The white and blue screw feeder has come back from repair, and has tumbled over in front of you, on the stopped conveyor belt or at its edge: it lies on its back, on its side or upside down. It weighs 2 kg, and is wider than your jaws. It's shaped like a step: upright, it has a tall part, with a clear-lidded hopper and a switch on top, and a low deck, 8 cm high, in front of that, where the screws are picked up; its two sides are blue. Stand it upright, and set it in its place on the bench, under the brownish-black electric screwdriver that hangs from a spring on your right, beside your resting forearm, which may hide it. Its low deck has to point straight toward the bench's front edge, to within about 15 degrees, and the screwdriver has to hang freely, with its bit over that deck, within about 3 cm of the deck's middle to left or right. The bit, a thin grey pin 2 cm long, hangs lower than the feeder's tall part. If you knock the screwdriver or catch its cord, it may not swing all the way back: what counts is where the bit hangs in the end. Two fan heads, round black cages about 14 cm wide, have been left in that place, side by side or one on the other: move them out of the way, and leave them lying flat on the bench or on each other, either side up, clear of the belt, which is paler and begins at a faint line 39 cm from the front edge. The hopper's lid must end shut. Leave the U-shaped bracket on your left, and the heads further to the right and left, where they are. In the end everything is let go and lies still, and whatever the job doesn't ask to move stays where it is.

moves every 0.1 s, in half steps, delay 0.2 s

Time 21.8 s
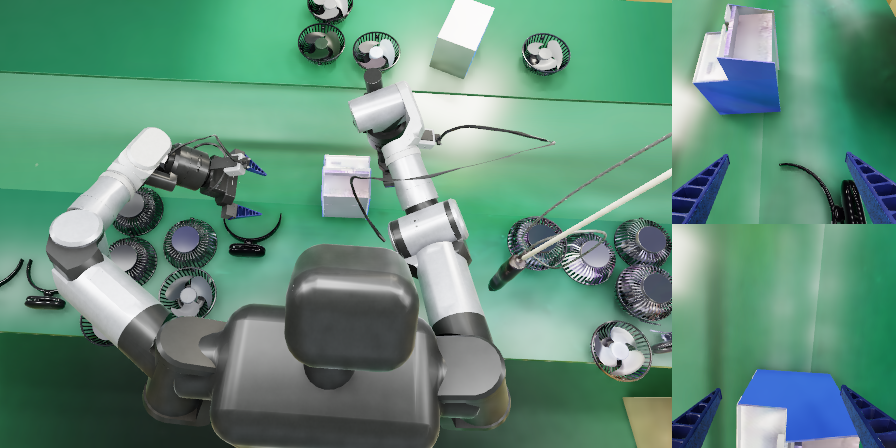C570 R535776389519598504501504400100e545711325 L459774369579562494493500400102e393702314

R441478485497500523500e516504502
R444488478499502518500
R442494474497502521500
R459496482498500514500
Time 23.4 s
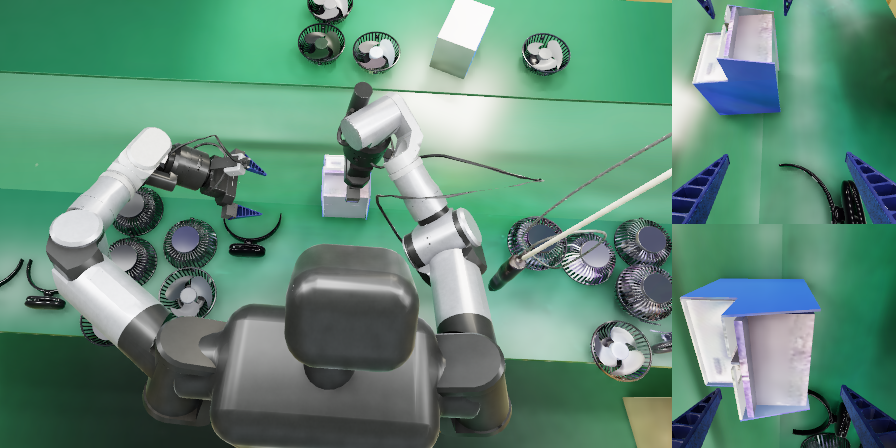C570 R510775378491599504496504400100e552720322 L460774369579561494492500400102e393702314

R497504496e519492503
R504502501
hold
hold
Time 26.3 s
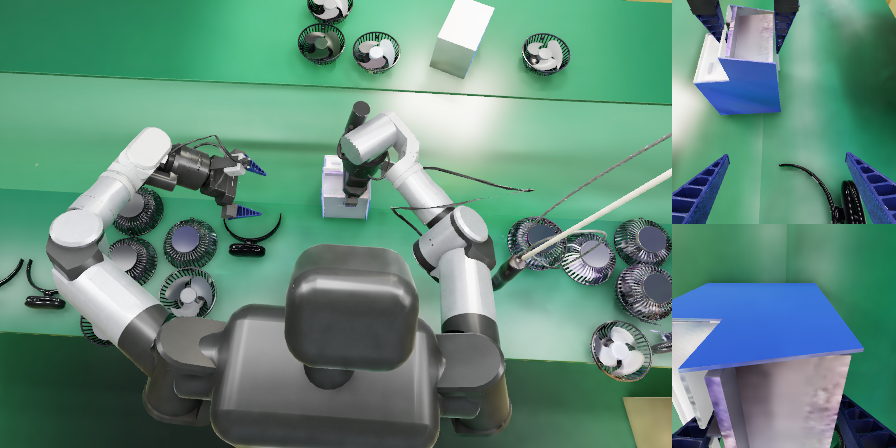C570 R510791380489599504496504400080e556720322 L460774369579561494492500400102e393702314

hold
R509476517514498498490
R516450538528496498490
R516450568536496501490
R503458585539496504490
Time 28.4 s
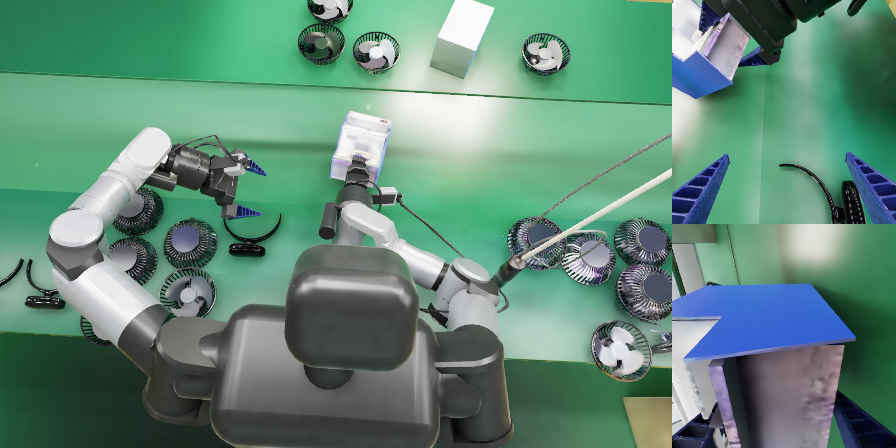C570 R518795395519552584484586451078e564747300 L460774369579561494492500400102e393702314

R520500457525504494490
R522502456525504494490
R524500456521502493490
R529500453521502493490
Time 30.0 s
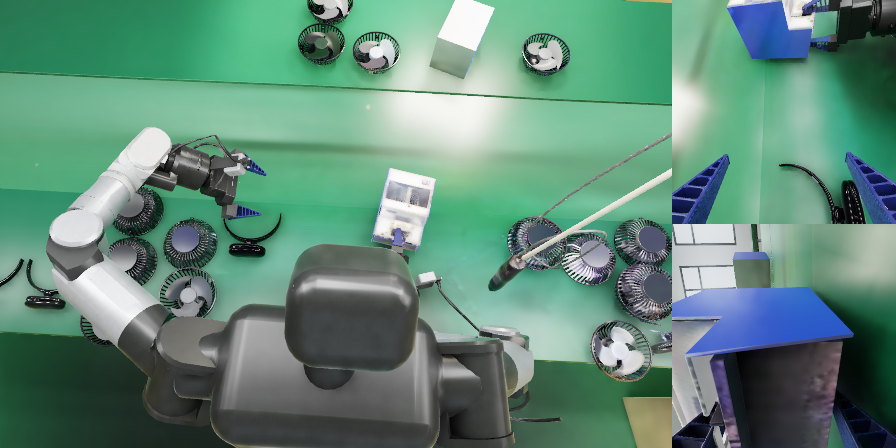C570 R545805353522517596496599483078e585753269 L460774369579561494492500400102e393702314

R536480458502492502490
R534478458500492502490
R536476454496490503490
R534474458497492505490
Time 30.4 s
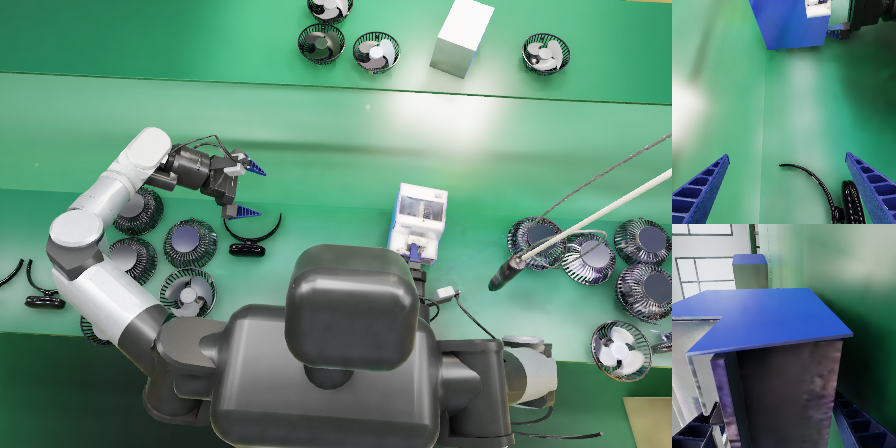C570 R554804343516519597496598481078e595747263 L460774369579561494492500400102e393702314

R527474464495492505490
R520474469495492505490
R517474475496494503490
R511476482496494503490
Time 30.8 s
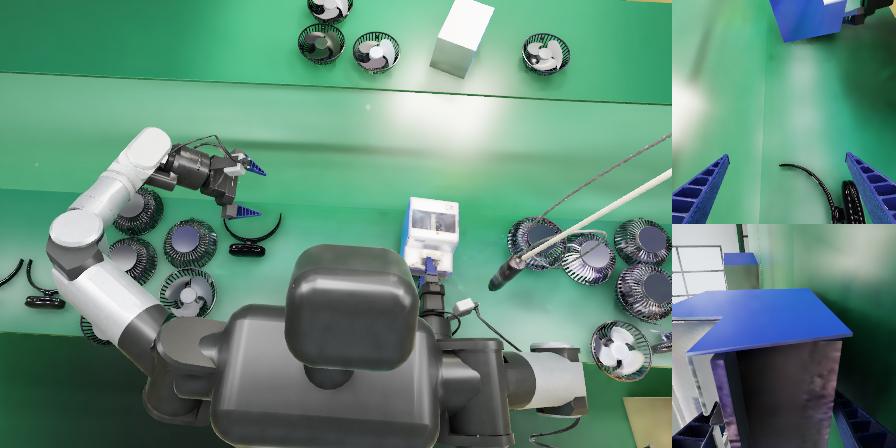C570 R561802333510527596496596474078e605738259 L460774369579561494492500400102e393702314

R505478495
R504480497501498504490e512484488
R504478497501498504490e512482488
R504478497500498502490
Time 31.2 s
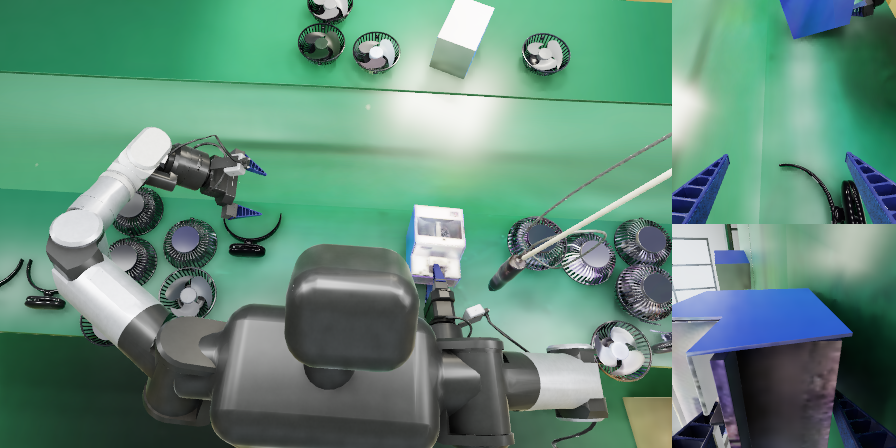C570 R564801329507531595496595469078e609732258 L460774369579561494492500400102e393702314

R502480500
R500480502503498504490
R502480502501498504490
R500480502
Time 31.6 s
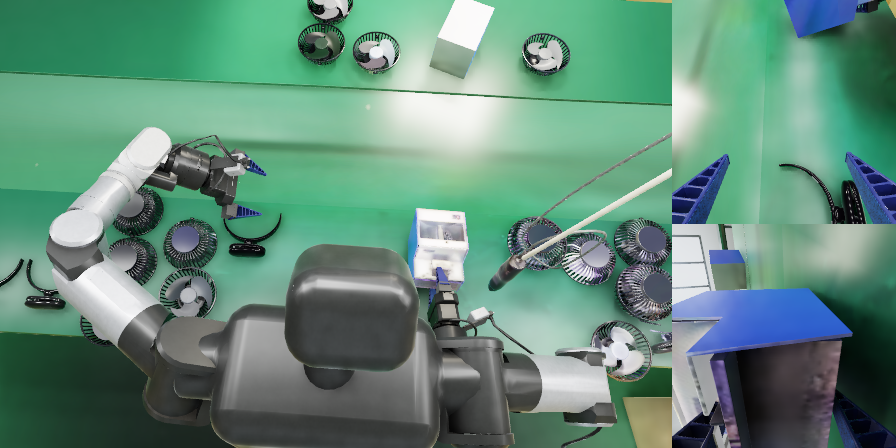C570 R565800326506534594496594466078e611729256 L460774369579561494492500400102e393702314

R500480502502498502490
R499482504
R495482509
R494484511
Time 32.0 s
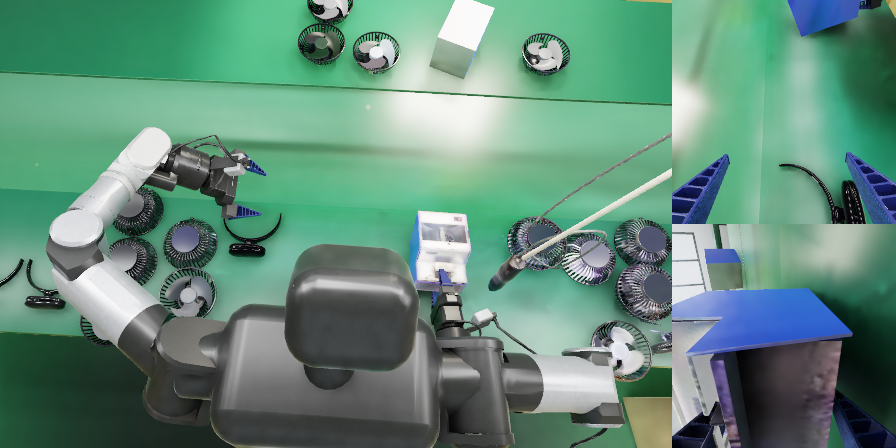C570 R566800324505536593496593464078e613727256 L460774369579561494492500400102e393702314

R496484511
R496482511
R494482511
R496484511
R498486510
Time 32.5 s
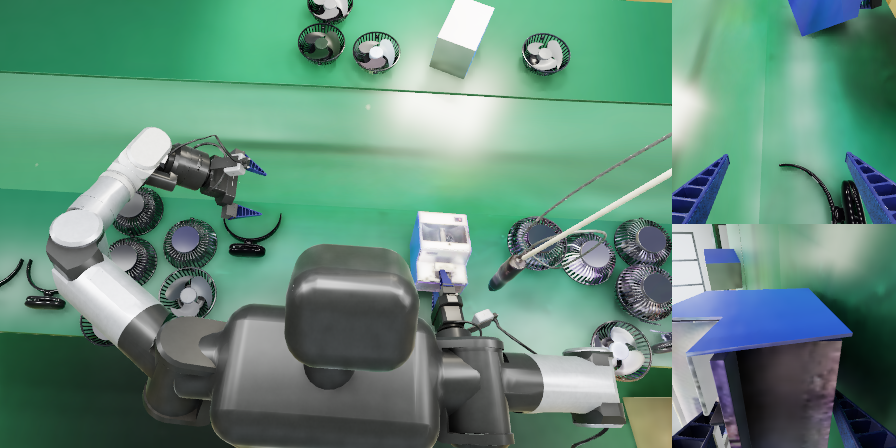C570 R566799324505536593495593464078e613727256 L460774369579561494492500400102e393702314

R498488510
R500490510
R501492508
R501494504
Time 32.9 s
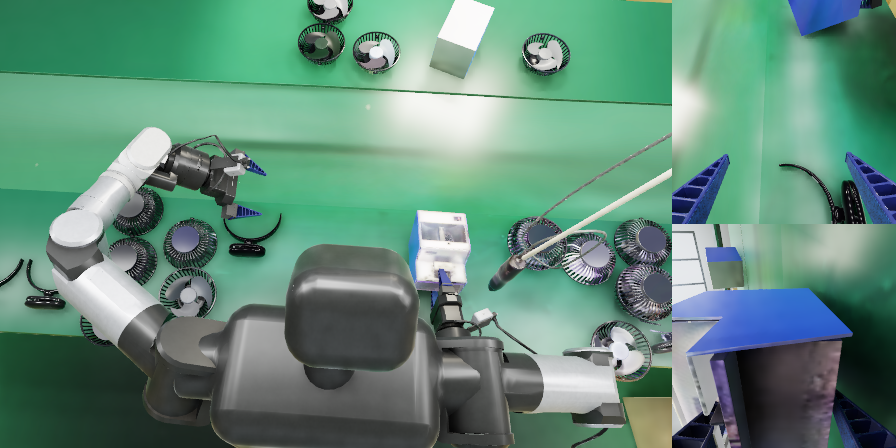C570 R565798325504535594495594465078e613727256 L460774369579561494492500400102e393702314

hold
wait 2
R501510496506500499490
R500522490510500500490
R501532480510500499490
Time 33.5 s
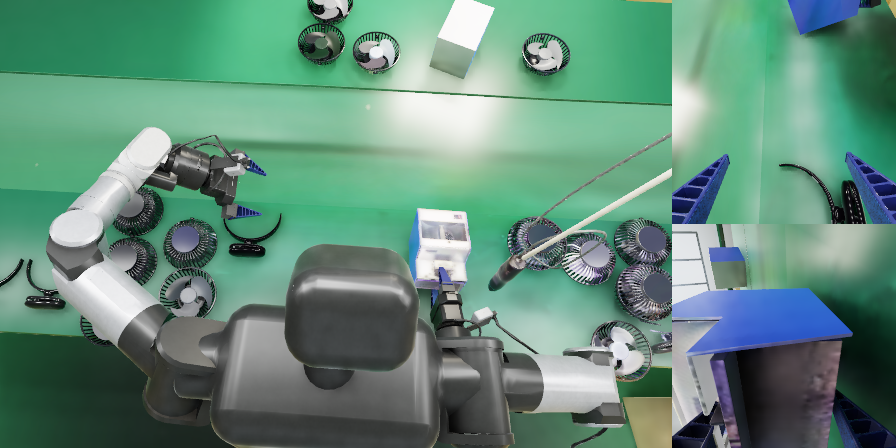C570 R565798326504532595495595469078e612728256 L460774369579561494492500400102e393702314

R504534475510500497490
R503526481510500497490
R504522485510502497490
R504510483500502498526
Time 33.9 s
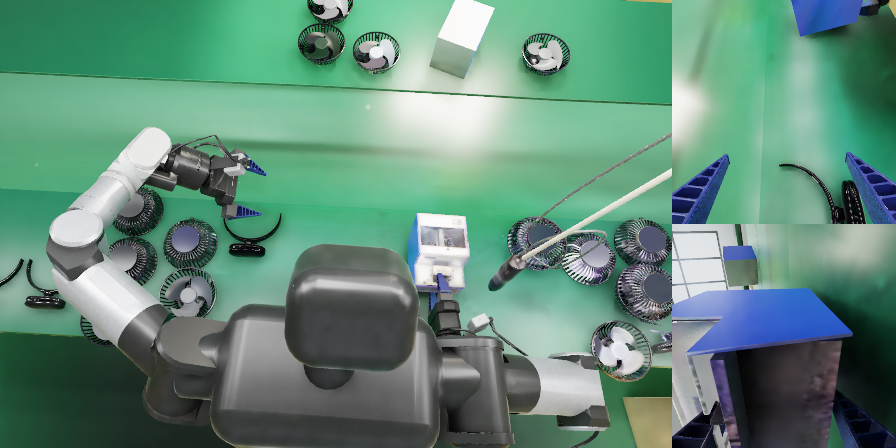C570 R565802324504523597495597477078e608734254 L460774369579561494492500400102e393702314

R503498481490500500526
R501508480482500503520
R500530472476500504500
R498532470476500502500
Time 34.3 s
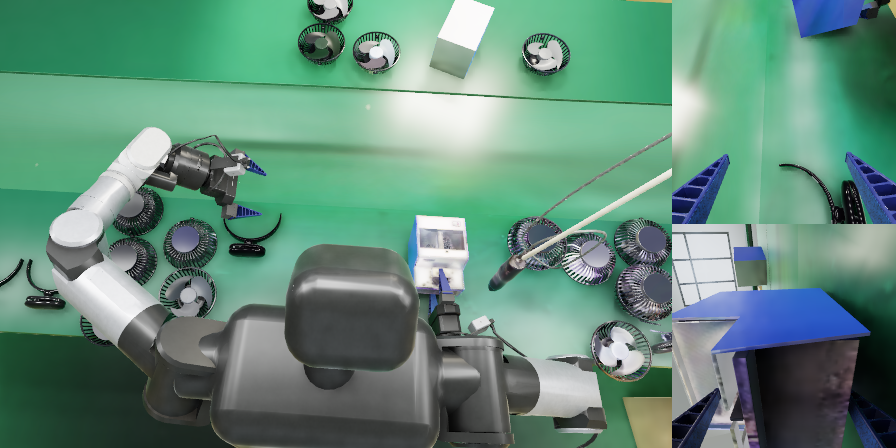C570 R565800323505523597496597477104e608734253 L460774369579561494492500400102e393702314

R497532468476500502500
R497530468476500504500
R498530470476500502500
R498528470476500502500
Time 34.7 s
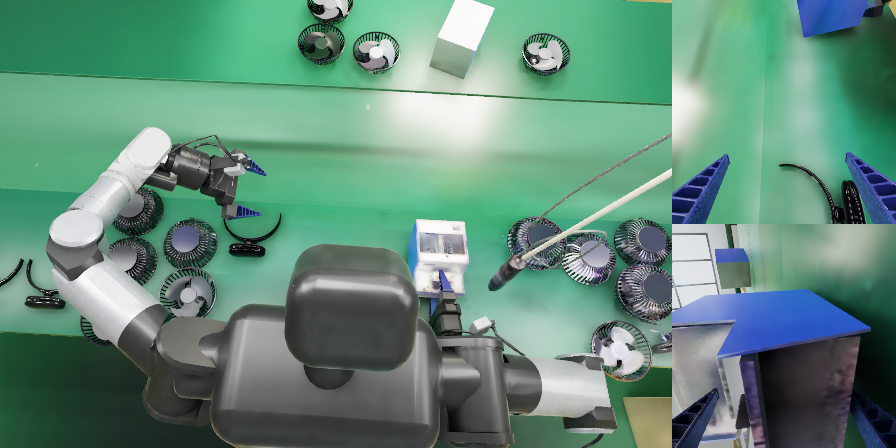C570 R565801321505532594495595468104e611730253 L460774369579561494492500400102e393702314

R498528470478500503500
R497528466480498503500
R496528462482498501500
R498524460484500500500
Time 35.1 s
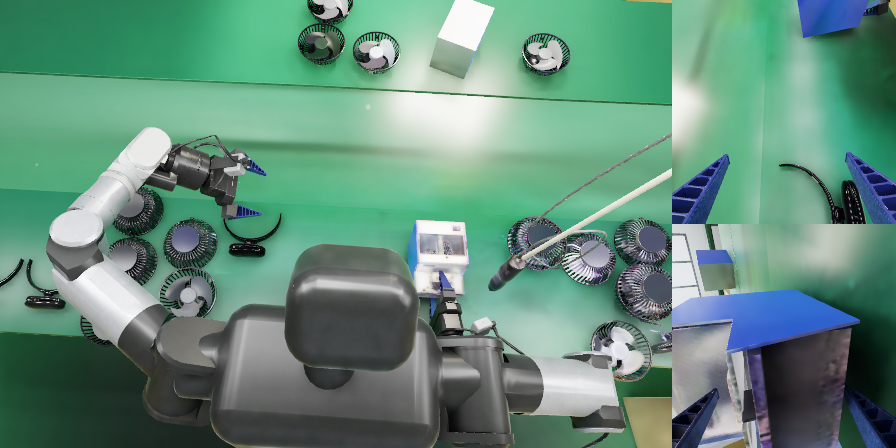C570 R565802319504540591494591460104e613727254 L460774369579561494492500400102e393702314

R498524460488500502500
R498524462490500501500
R499524464490500501500
R499524464488500500500
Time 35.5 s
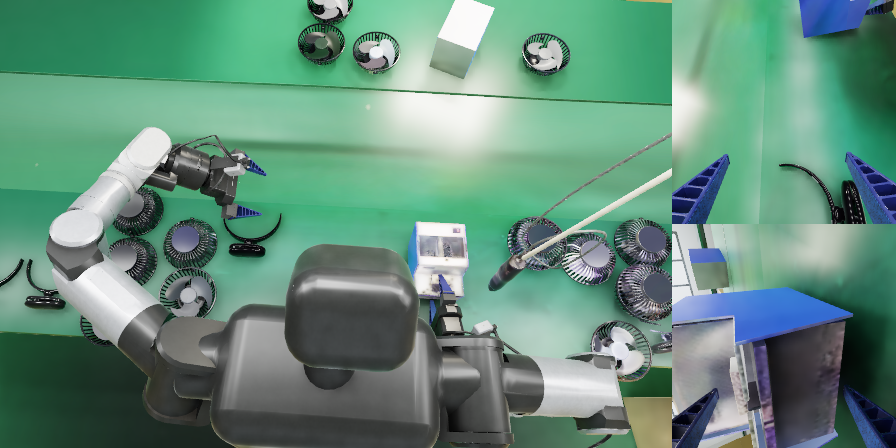C570 R565802316504542591494591458104e613725253 L460774369579561494492500400102e393702314

R501524465488500500500
R500528462488500502500
R500530462488500500500
R501532467488500500500
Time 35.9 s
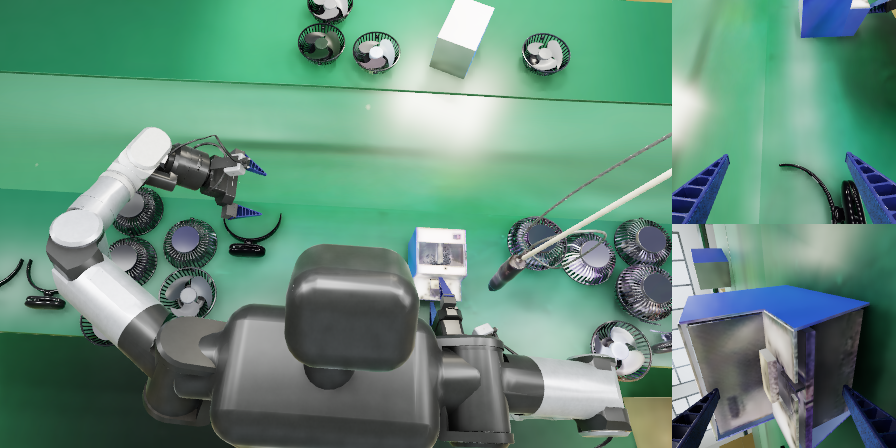C570 R564800315504541591493591459103e613725252 L460774369579561494492500400102e393702314

R500532470488500500500
R501532469486500500500
R501532469486500500500
R500532470486500500500
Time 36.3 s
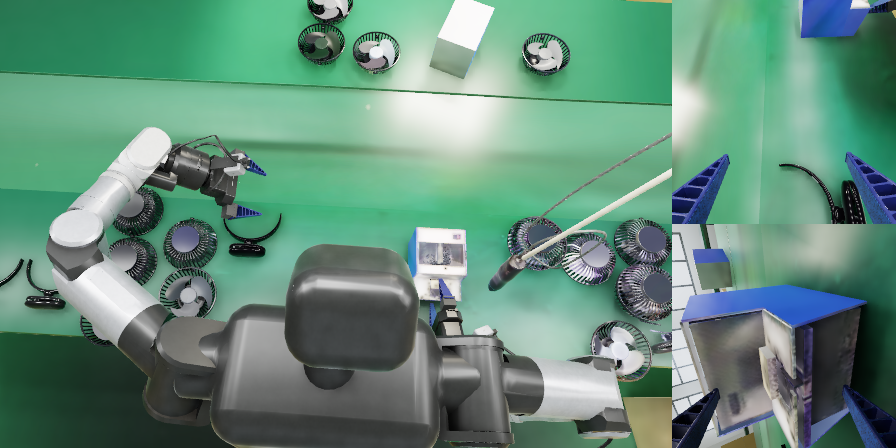C570 R564800314504541591493591459103e613726252 L460774369579561494492500400102e393702314

R501520480492500499500
R500512488
R501508494
R499506496
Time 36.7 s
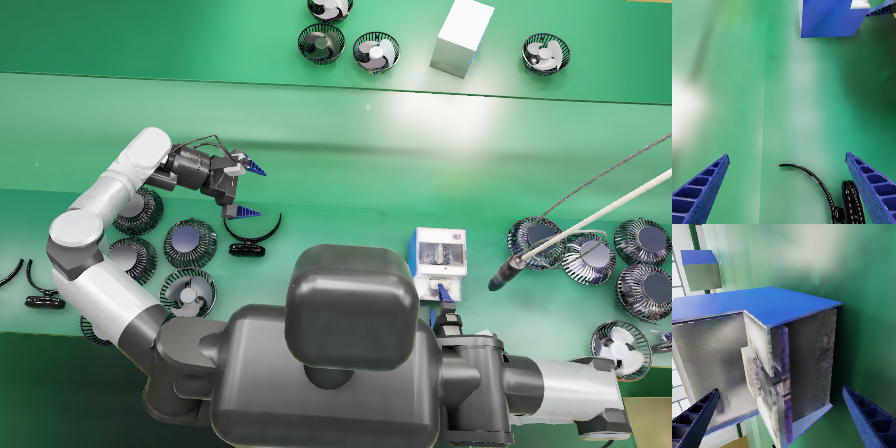C570 R565803311504545589494589455103e613725251 L460774369579561494492500400102e393702314

hold
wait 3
R473488494505490491500
R444476490512482484500
R435480496513478482500
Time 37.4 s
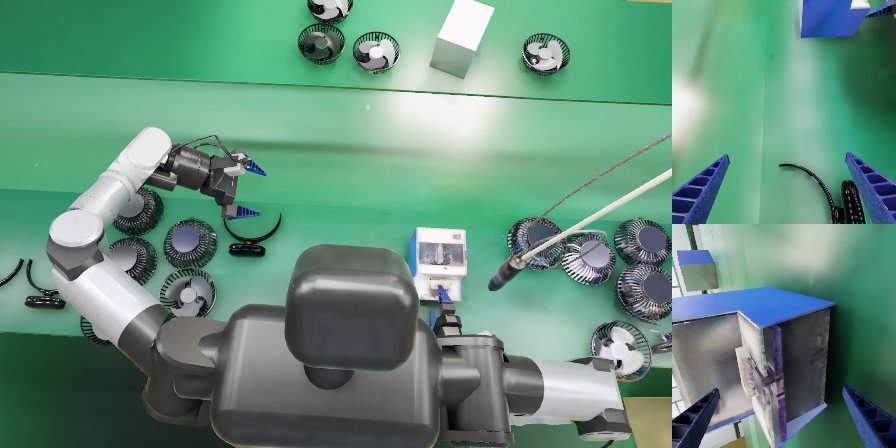C570 R563803310503545589499589455103e612727251 L460774369579561494492500400102e393702314

R436486502515476478500
R439490511517476475500
R440492517517476475500
R443494525515476476500
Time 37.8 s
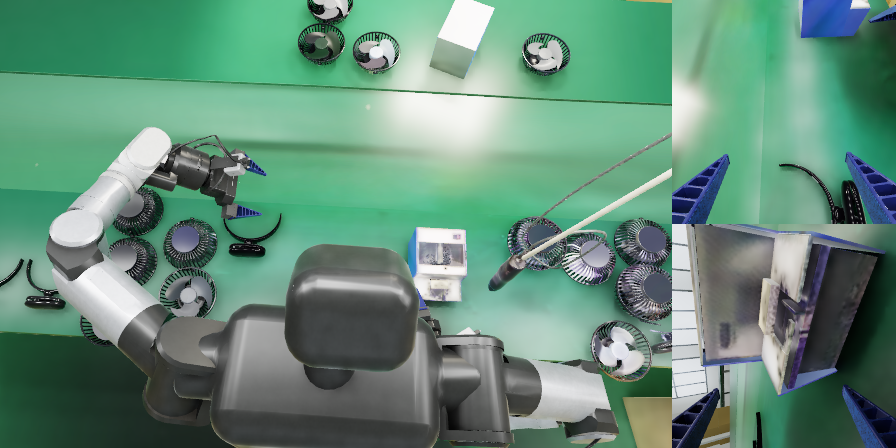C570 R549800310494535593521592467103e608733251 L460774369579561494492500400102e393702314

R443496527515476476500
R446496532517476475500
R449498538514478474500
R452500546514478472500
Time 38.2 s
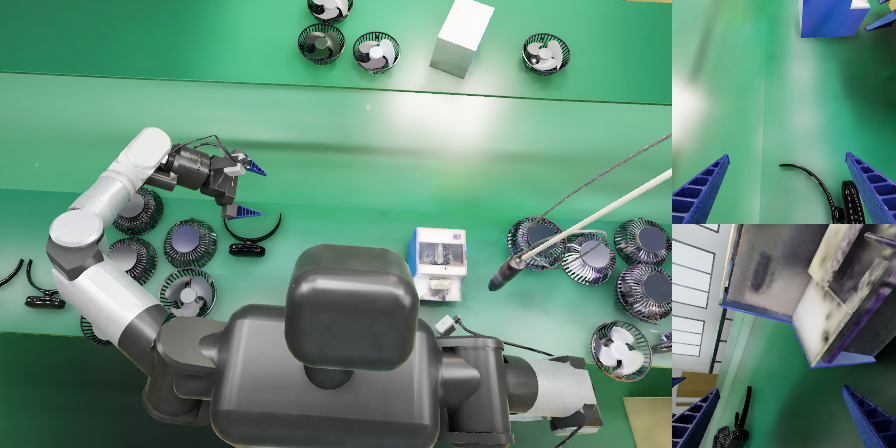C570 R537800315482528594543588482103e605738254 L460774369579561494492500400102e393702314

R453502554514478474500
R461506561512482472500
R465508564510484470500
R478502544508490483500
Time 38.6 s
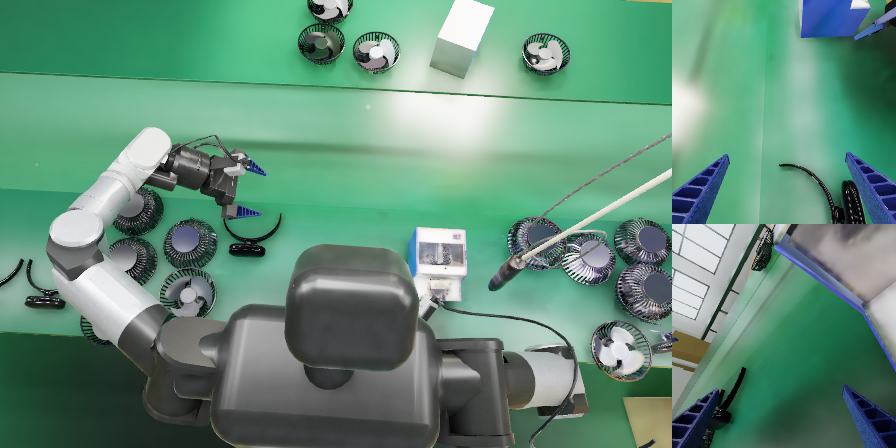C570 R527801325473525593563577498103e602741261 L460774369579561494492500400102e393702314

R487506548506494483500
R487516561504494473500
R487506559505496479500e485512520
R496510555501502478460e482512517
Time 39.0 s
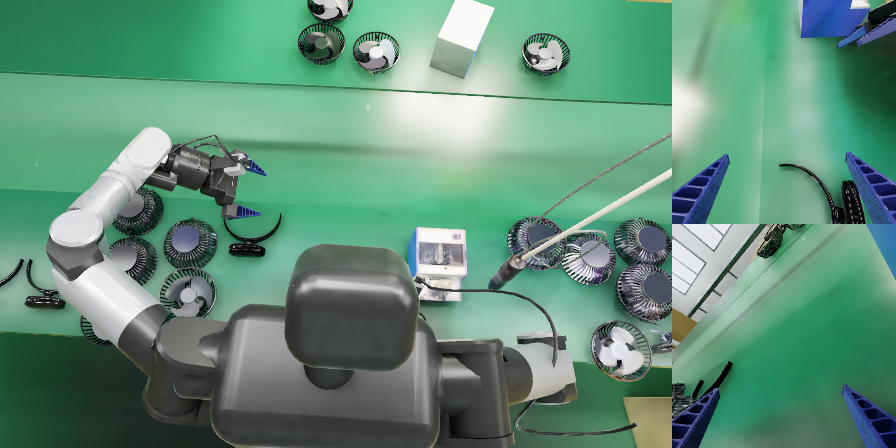C570 R523804335472527592576565505103e599744267 L460774369579561494492500400102e393702314

R506520564498506470460
R502508554499504480473
R511510549497510480492
R522520549492516471500
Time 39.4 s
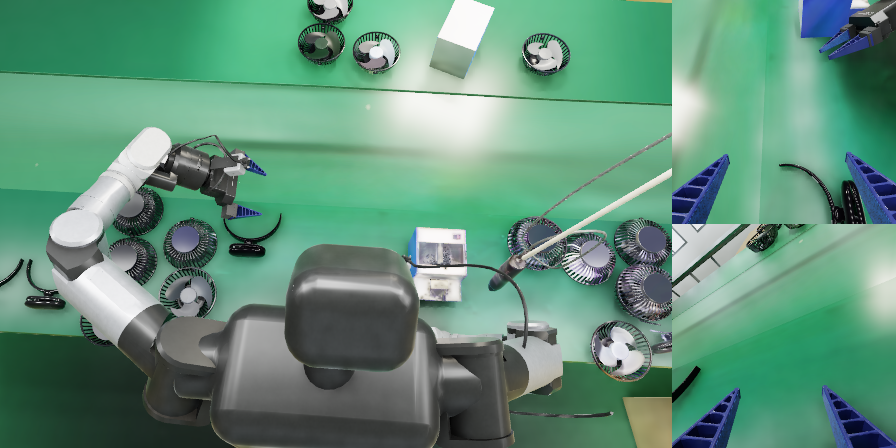C570 R522808346478533592586551503063e594746272 L460774369579561494492500400102e393702314

R523514547490518471500
R527512534488520472500
R527510520486520474500
R526508512486520474500
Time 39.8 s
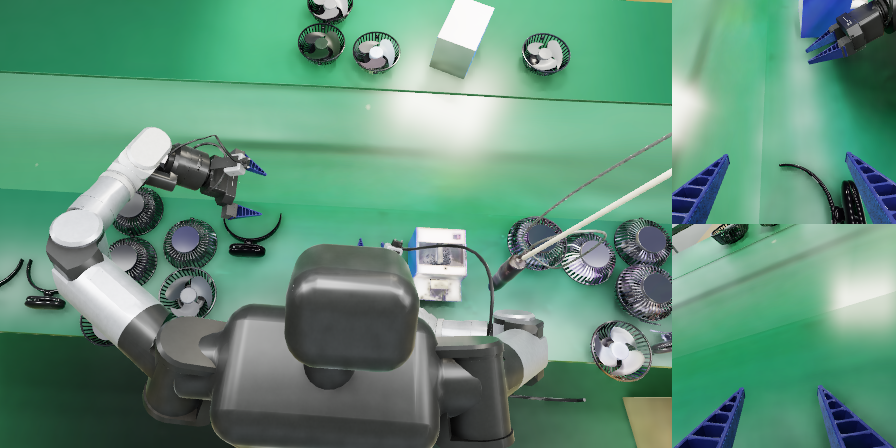C570 R528813353498544590595529487062e587750277 L460774369579561494492500400102e393702314

R527504502484520474500
R525502494482518474500
R525498488482516474500
R520496485483514478500e463516497
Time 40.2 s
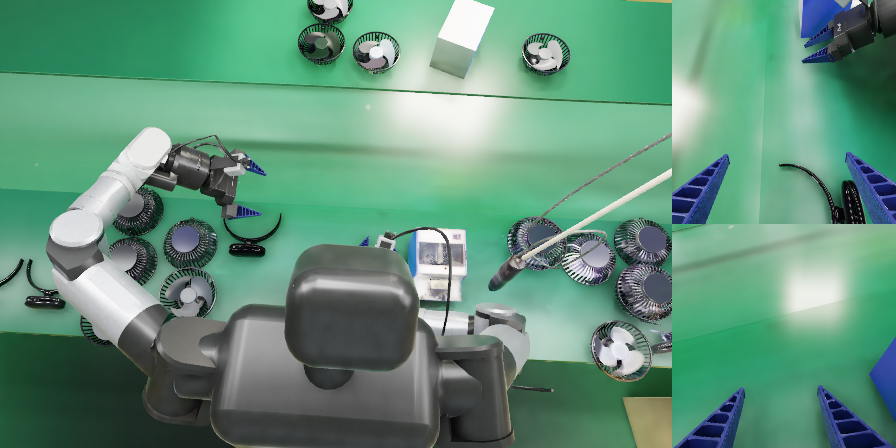C570 R534816353520554582596507472062e579753280 L460774369579561494492500400102e393702314

R512496488488510486500e472514490
R510500486490508489500
R508498487492504489500
R507496491493504493500
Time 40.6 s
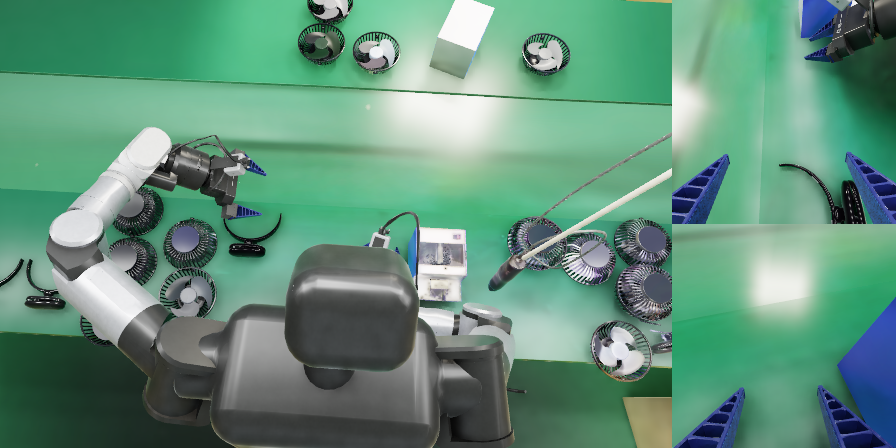C570 R537815349533559574593491465062e573755281 L460774369579561494492500400102e393702314

R505496493493504493500
R505494495495502493500e485510482
R505496493495502495500e484512476
R506500489495506495500
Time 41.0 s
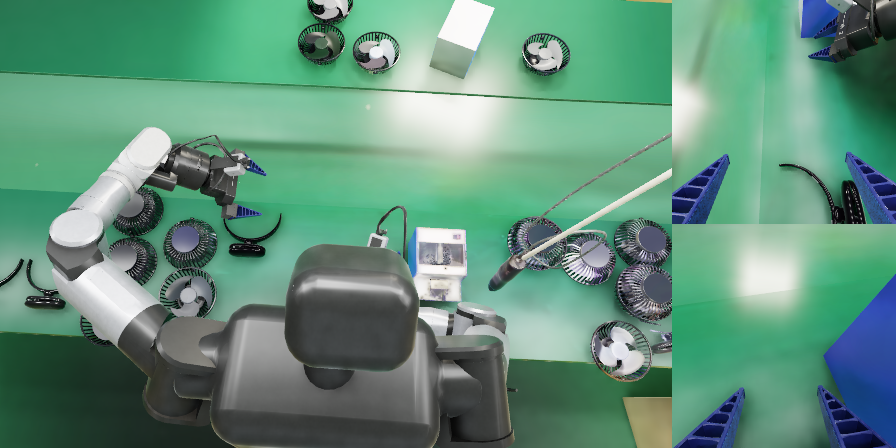C570 R537815347538560570592483465062e570756281 L460774369579561494492500400102e393702314

R503496495
R502498502
R503498504
R503496504
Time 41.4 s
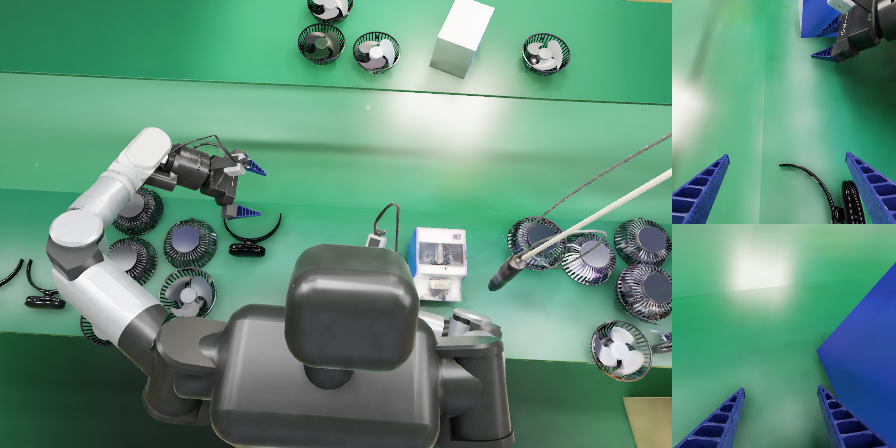C570 R538815345541561568591480463062e568757278 L460774369579561494492500400102e393702314

R501496504
R501496504
R500496502
hold
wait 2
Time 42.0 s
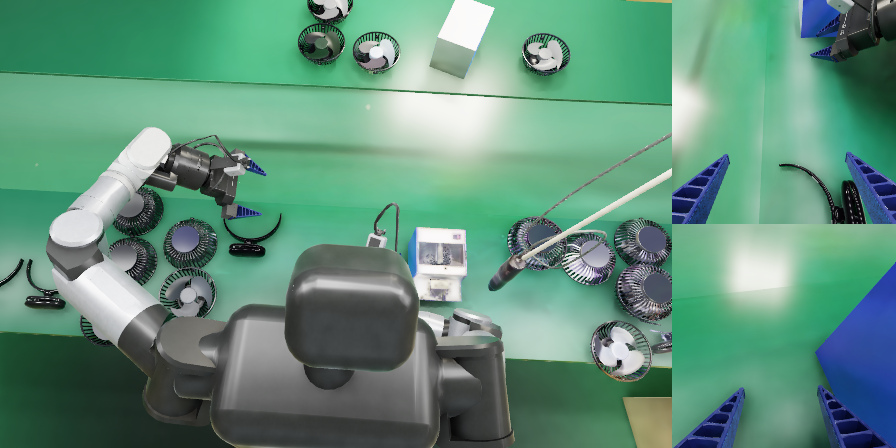C570 R538815346541561568591480463062e569757278 L460774369579561494492500400102e393702314

hold
R514500500
R528500498
R530502496
R523504494e516504471
R522504497e513506466
R529504494
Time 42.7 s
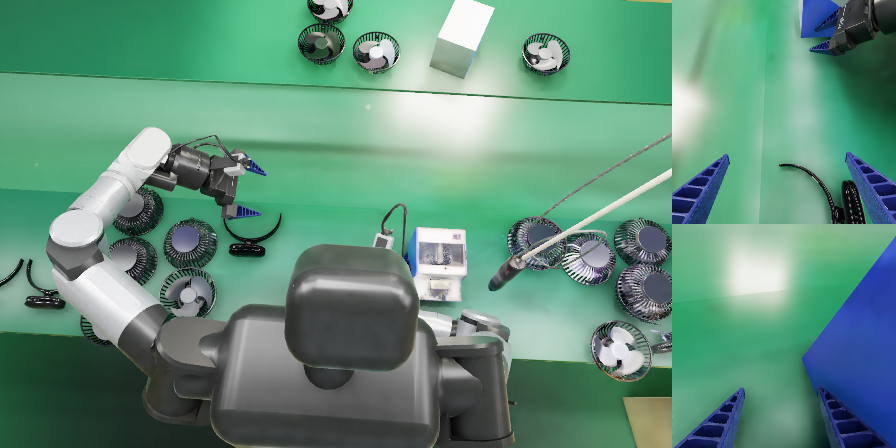C570 R542814346540561569591481464061e572757277 L460774369579561494492500400102e393702314

R542504494
R549504493
R547504493e522498470
R545504491e519500467
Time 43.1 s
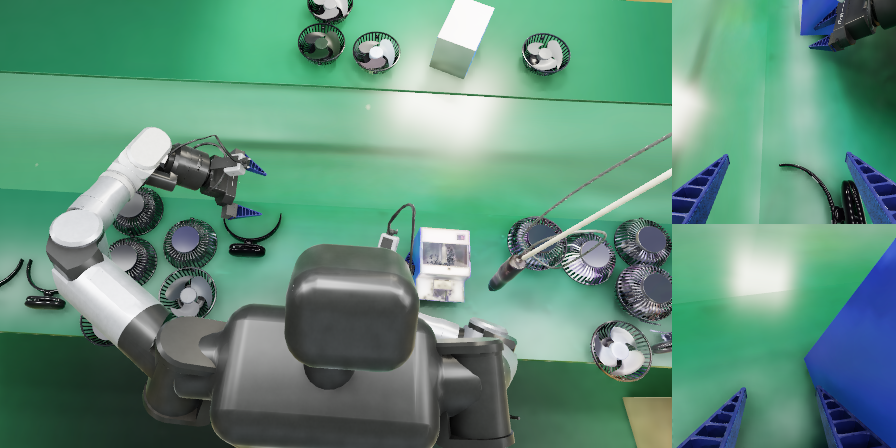C570 R546814346539561569592482464059e575757272 L460774369579561494492500400102e393702314

R547504491
R547504493
R545504493
R545504493
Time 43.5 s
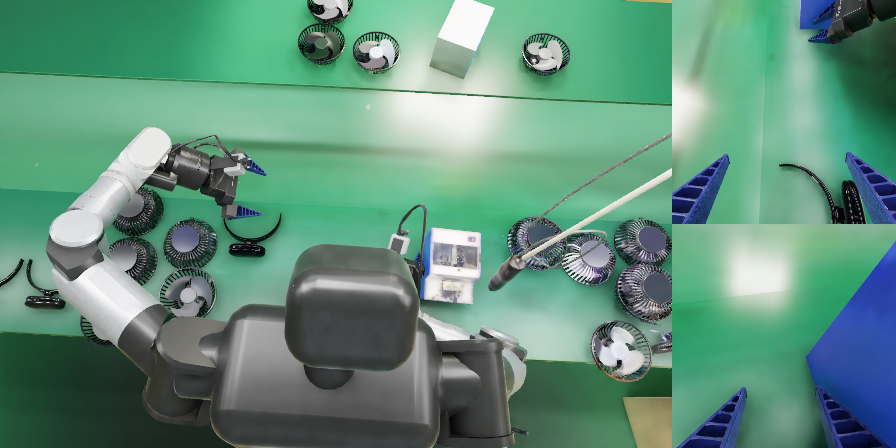C570 R552814345539561569592482464059e579756268 L460774369579561494492500400102e393702314

R547502493e520494475
R547502493e520494473
R547502493
R549502493
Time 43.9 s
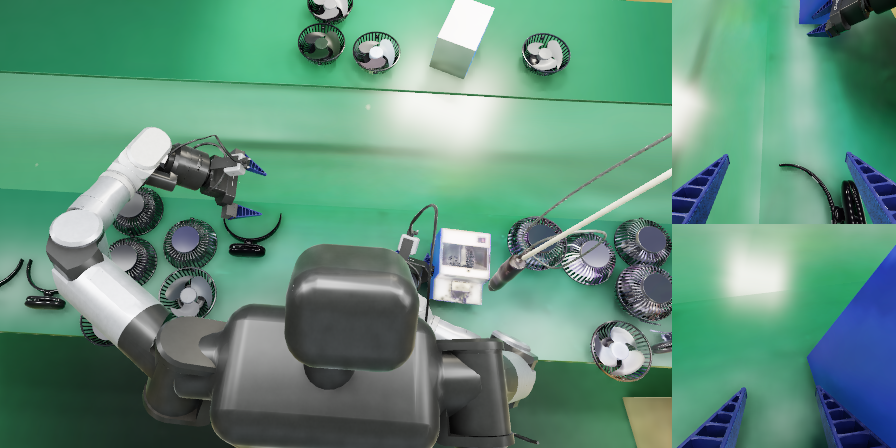C570 R558814345539561569592482464059e584754266 L460774369579561494492500400102e393702314

R547504493
R545504491
R549502491
R547502493
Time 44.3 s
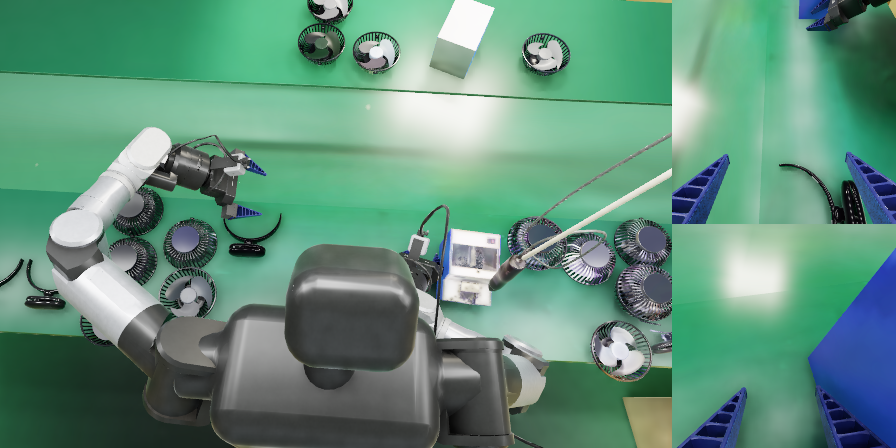C570 R564814345539561569592482464059e588752263 L460774369579561494492500400102e393702314

R545502493
R539502492
R535502493
R527502494
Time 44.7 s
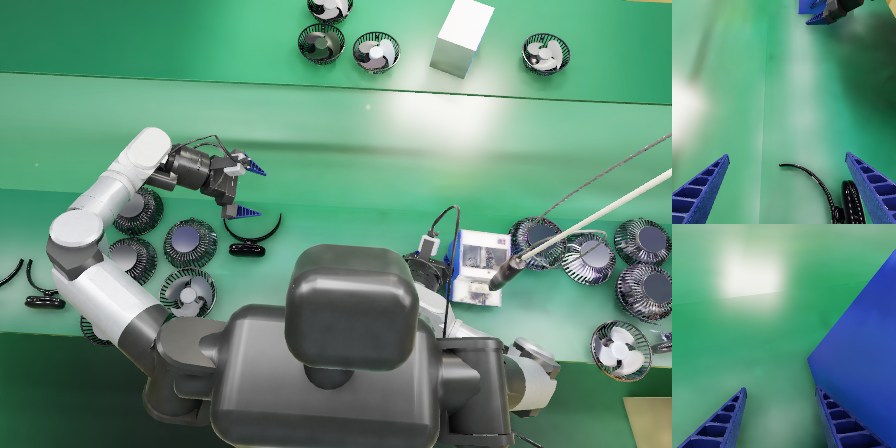C570 R570814344539561569592482464059e592750262 L460774369579561494492500400102e393702314

R527502494
R527504494
R531504493
R531504493
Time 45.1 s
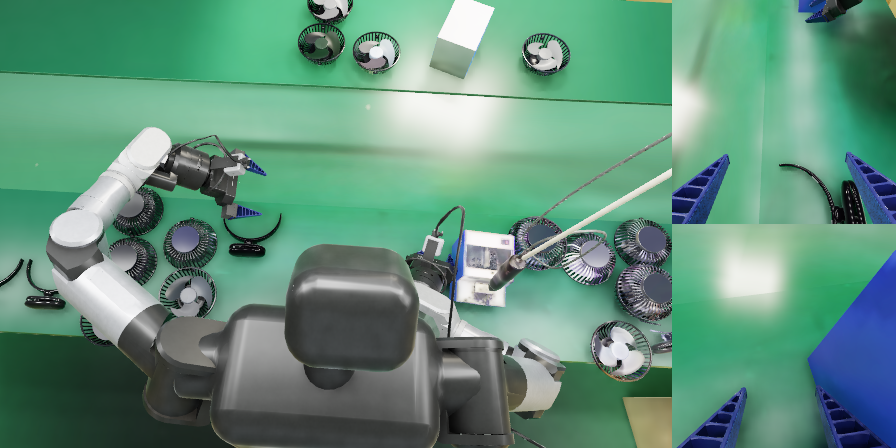C570 R572814344539561569592482464059e594748261 L460774369579561494492500400102e393702314

R531502493
R527502494
R521502493
R517502493
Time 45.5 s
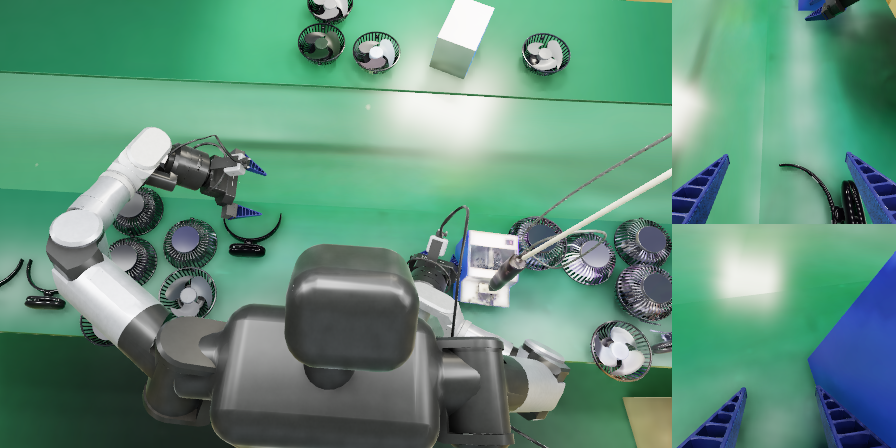C570 R574814344539561569592482464059e595748261 L460774369579561494492500400102e393702314

R517502493
R517502493
R517502493
R517502493
R517502493
R517502493
R490498498
R460492502
R434484508498494500500
R436480506498488500500
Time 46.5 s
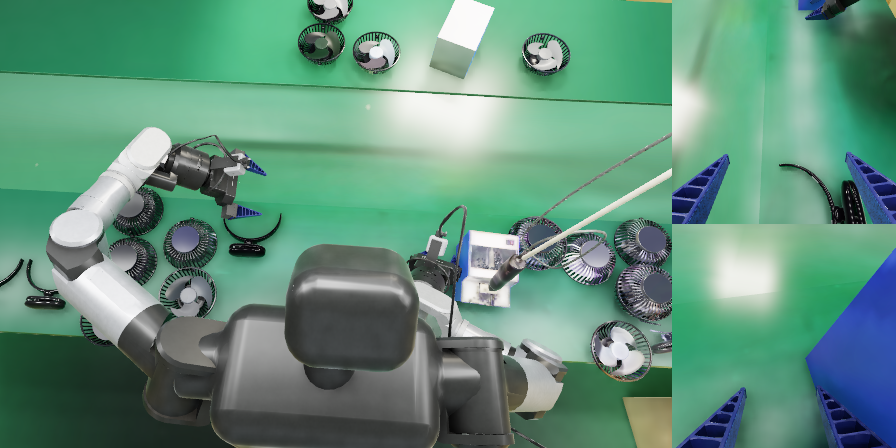C570 R571813344541561568591480462060e593749262 L460774369579561494492500400102e393702314

R446480504500488500500
R470488502500494500500
R476490502500494500500
R472488502500494500500e487508492
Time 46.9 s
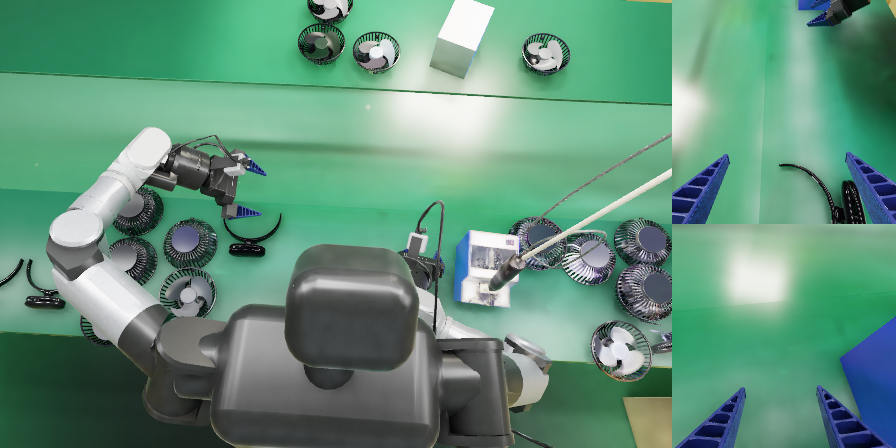C570 R561809345537561570593480469060e588752264 L460774369579561494492500400102e393702314

R470488500500494502500e484510490
R480494499498496502500
R484494500
R484494500500496500500
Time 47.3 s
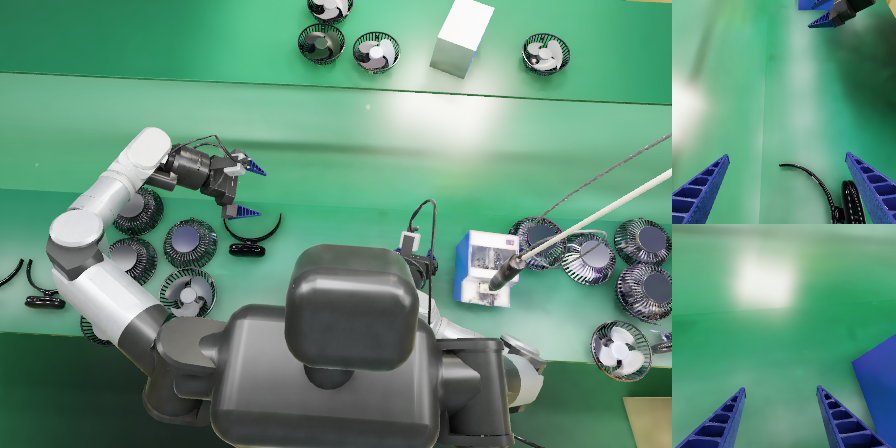C570 R556807346534561572594480473060e586753264 L460774369579561494492500400102e393702314

R486496500
R488496500
R488496500500496500500e490506489
R488496500e490506485
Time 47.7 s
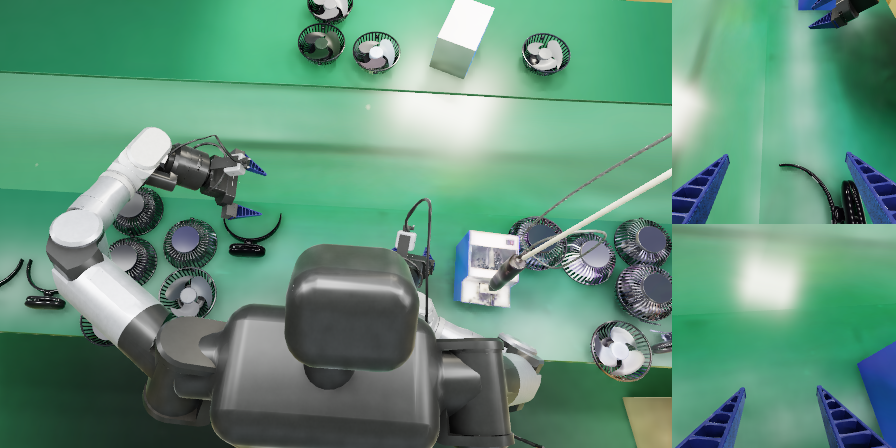C570 R553806346533561572594480474060e585754264 L460774369579561494492500400102e393702314

R491500497
R496500499
hold
hold
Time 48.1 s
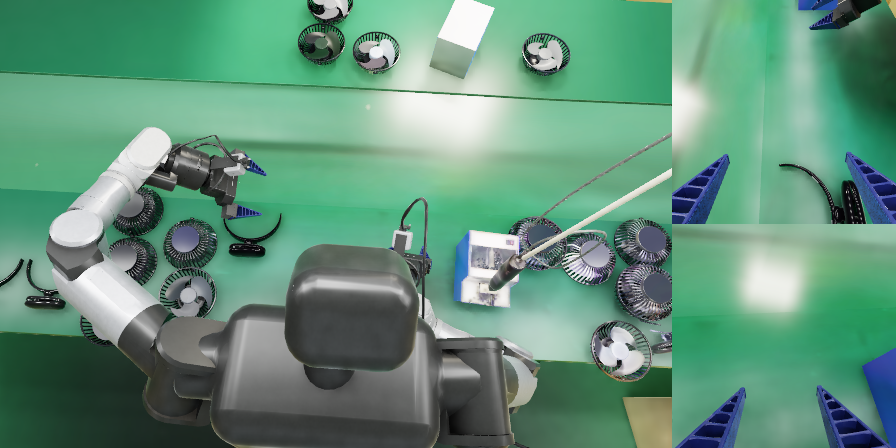C570 R551805346531561573595480476060e583755263 L460774369579561494492500400102e393702314

hold
hold
hold
hold
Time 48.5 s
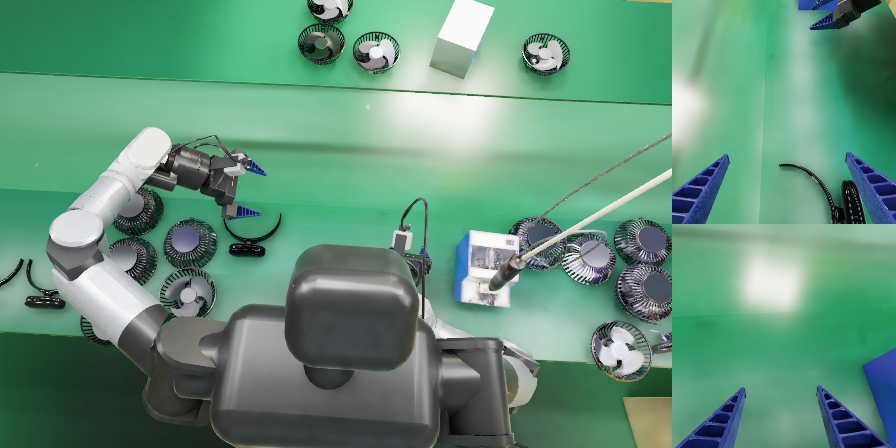C570 R551805346531561573595480476060e583755263 L460774369579561494492500400102e393702314

hold
hold
hold
hold
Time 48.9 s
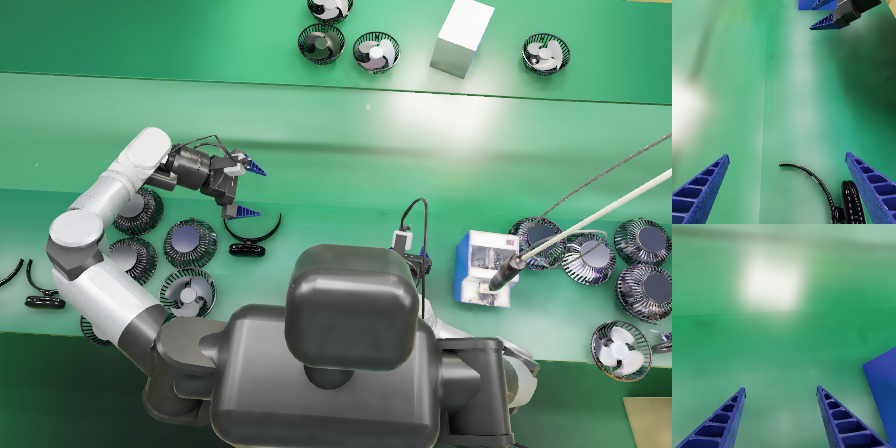C570 R551805346531561573595480476060e583755263 L460774369579561494492500400102e393702314

hold
hold
hold
hold
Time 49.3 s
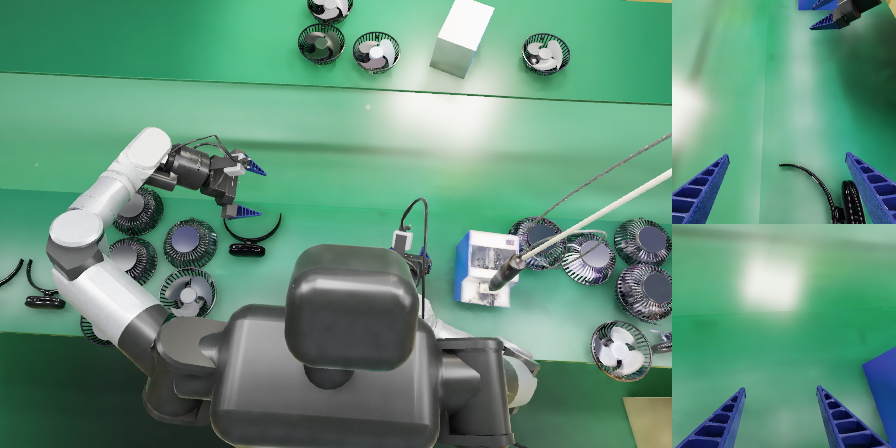C570 R551805346531561573595480476060e583755263 L460774369579561494492500400102e393702314

done
